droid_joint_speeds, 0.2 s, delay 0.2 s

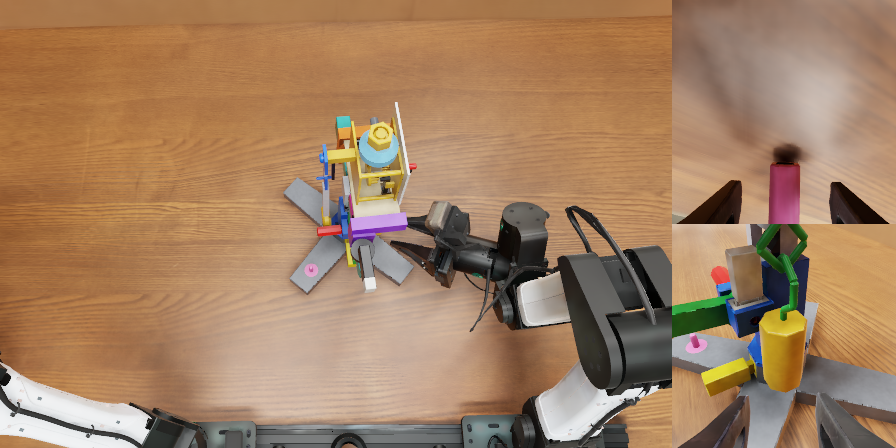R joints 6 105 20 53 -57 -25, 301 -76 81, 39 88 -27, 92 -40 1, 35. L joints 65 123 86 -71 -11 28, 106 555 33, -30 -19 -93, 57 -82 -1, 45. Camera 21 36 913, 34 -1 -94, -2 -100 0

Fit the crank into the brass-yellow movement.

[0.00, 0.00, 0.00, 0.00, 0.00, 0.00, 0.64, 0.02, 0.01, -0.10, 0.12, -0.01, 0.01, 0.54]
